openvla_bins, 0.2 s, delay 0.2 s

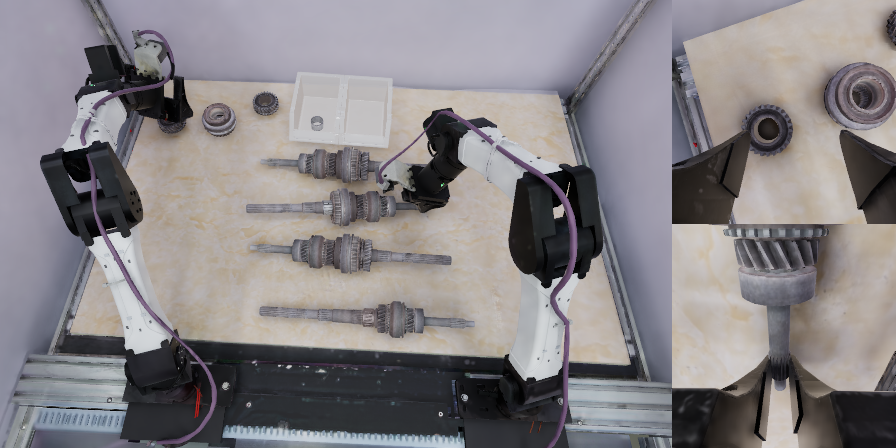R 192 -42 938, -37 44 82, -7 -89 45, 17. L -394 -283 993, 28 -36 89, 94 28 -18, 90. Camera 840, 0 -46 -89

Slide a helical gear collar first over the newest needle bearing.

128 128 128 128 128 128 0 126 128 132 128 127 128 254
